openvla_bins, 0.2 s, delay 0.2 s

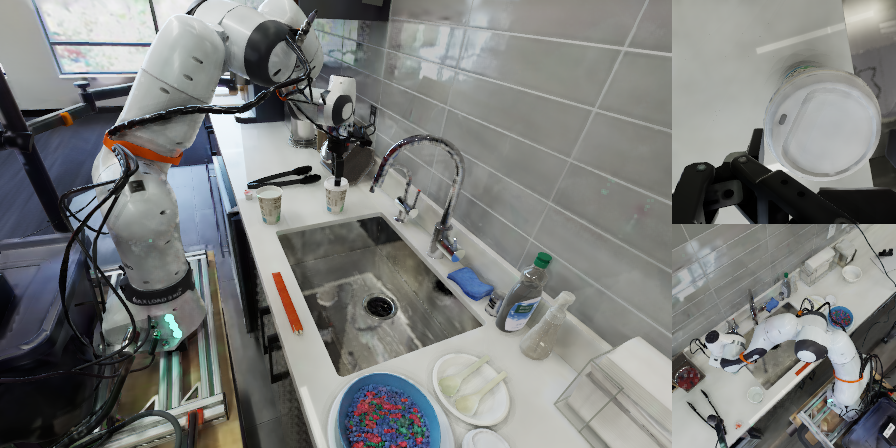R 0 -155 1171, -6 83 56, 10 56 -82, 88. Camera 657, 5 -83 -56

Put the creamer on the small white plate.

116 111 120 130 125 118 255
